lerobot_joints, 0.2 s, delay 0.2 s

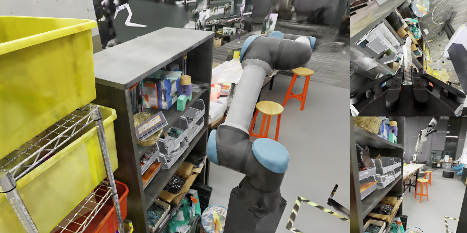R joints -237 -38 45 -70 -65 25, 589 -465 135, 12 57 -81, -99 1 -15, 14. Camera -353 534 721, 74 -39 -54, -47 -88 0
{"j1.pos": -236.7, "j2.pos": -37.7, "j3.pos": 44.7, "j4.pos": -69.9, "j5.pos": -65.3, "j6.pos": 25.0, "grip.pos": 16}

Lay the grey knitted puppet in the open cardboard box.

{"j1.pos": -236.7, "j2.pos": -37.5, "j3.pos": 44.4, "j4.pos": -69.7, "j5.pos": -65.4, "j6.pos": 25.0, "grip.pos": 0}
